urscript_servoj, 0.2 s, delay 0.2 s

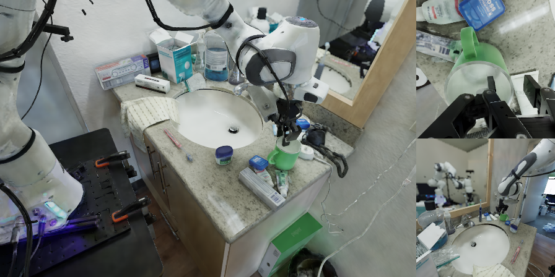R joints -3 33 -12 -104 6 142 2, 656 -170 78, 9 -7 -99, 33 94 -3, 40. Camera 177 -518 597, 37 62 -70, 87 -50 1
servoj([-0.0443, 0.5712, -0.2157, -1.8220, 0.1082, 2.4812, 0.0267])
rq_move(140)

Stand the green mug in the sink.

servoj([-0.0462, 0.5772, -0.2139, -1.8180, 0.1098, 2.4911, 0.0259])
rq_move(254)
